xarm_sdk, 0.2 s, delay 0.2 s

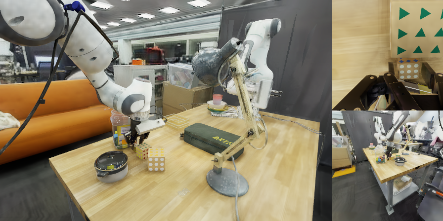R 713 6 27, 7 19 -98, -94 34 0, 45. Camera 143 -477 440, 84 46 -29, 49 -87 1
arm.set_servo_cartesian([713.3, 6.5, 27.4, -180.0, 12.0, -110.0])
arm.set_gripper_position(433)

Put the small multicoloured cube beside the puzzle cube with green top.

arm.set_servo_cartesian([711.4, 5.7, 37.8, -180.0, 12.0, -109.8])
arm.set_gripper_position(427)
